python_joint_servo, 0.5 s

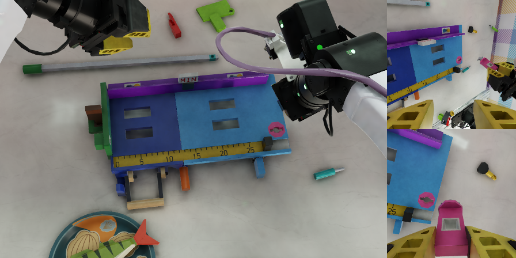R joints 21 96 88 -64 13 -6, 362 -211 176, 35 -10 -93, 38 -89 24, 24. L joints -19 123 137 -80 37 -32, 416 53 266, 11 -67 -73, 3 -74 68, 34. Camera 3 2 859, 40 -5 -91, -3 -100 4
right.servo_j([0.370, 1.675, 1.530, -1.114, 0.227, -0.109])
right.gripper.move(0.024)
left.servo_j([-0.335, 2.142, 2.395, -1.390, 0.642, -0.554])
left.gripper.move(0.034)

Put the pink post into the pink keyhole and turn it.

right.servo_j([0.310, 1.966, 1.829, -1.403, 0.023, 0.175])
right.gripper.move(0.000)
left.servo_j([-0.312, 2.304, 2.544, -1.445, 0.501, -0.069])
